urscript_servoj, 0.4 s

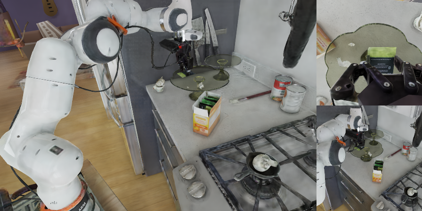R joints 22 34 -15 -69 7 102 26, 708 141 155, -1 -3 -100, 33 95 -3, 58. Camera 38 -491 576, 50 67 -55, 75 -65 -10
servoj([0.3895, 0.5994, -0.2673, -1.2049, 0.1258, 1.7867, 0.4578])
rq_move(82)

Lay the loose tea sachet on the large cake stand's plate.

servoj([0.3869, 0.6481, -0.2598, -1.1780, 0.1551, 1.8229, 0.5035])
rq_move(200)
